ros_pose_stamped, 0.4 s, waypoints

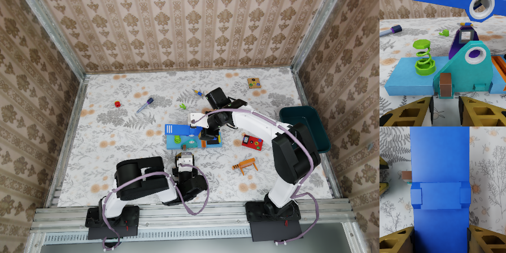R 312 -45 112, 13 52 -85, 99 -1 14, 43. L 234 25 41, 98 2 -18, 2 -100 -1, 24. Camera -138 -9 939, 49 1 -87, -3 -100 -2
right_pose: {position: {x: 0.3118, y: -0.0453, z: 0.1123}, orientation: {x: -0.669, y: -0.689, z: -0.240, w: 0.140}}
right_gripper: {position: 0.0431}
left_pose: {position: {x: 0.2343, y: 0.0248, z: 0.0409}, orientation: {x: -0.769, y: -0.006, z: -0.639, w: 0.008}}
left_gripper: {position: 0.0240}

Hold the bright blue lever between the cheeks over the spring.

right_pose: {position: {x: 0.3112, y: -0.0459, z: 0.0989}, orientation: {x: -0.669, y: -0.689, z: -0.241, w: 0.140}}
right_gripper: {position: 0.0286}
left_pose: {position: {x: 0.2343, y: 0.0249, z: 0.0409}, orientation: {x: -0.769, y: -0.006, z: -0.639, w: 0.008}}
left_gripper: {position: 0.0233}
